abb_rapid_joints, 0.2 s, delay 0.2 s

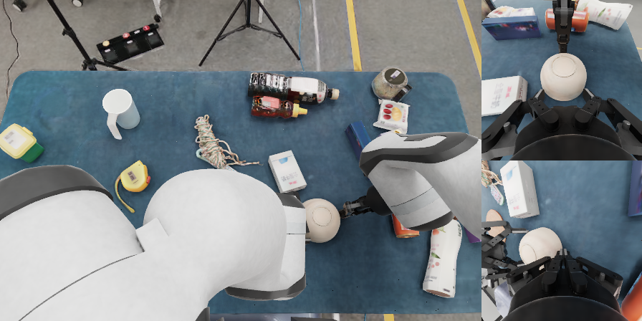R joints -5 10 -6 -154 44 145 -111, 347 -271 27, -9 41 -91, 22 -88 -42, 1. L joints -42 23 -8 -136 -136 159 116, 317 -156 19, 15 -62 -77, -97 -25 1, 85. Camera 160 0 844, 36 1 -93, 5 -100 1
T_ROB_R: MoveAbsJ [-5.0,10.3,-6.1,-153.6,44.3,144.9,-110.7], vmax, fine, tool0;
T_ROB_R: g_MoveTo 1.5;
T_ROB_L: MoveAbsJ [-42.1,23.3,-8.0,-135.9,-136.4,159.3,115.8], vmax, fine, tool0;
T_ROB_L: g_MoveTo 84.5;

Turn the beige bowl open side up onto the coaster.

T_ROB_R: MoveAbsJ [-3.8,9.2,-4.5,-155.6,46.1,145.6,-109.7], vmax, fine, tool0;
T_ROB_R: g_MoveTo 0.0;
T_ROB_L: MoveAbsJ [-42.7,24.6,-8.5,-133.3,-136.3,160.9,114.8], vmax, fine, tool0;
T_ROB_L: g_MoveTo 85.0;
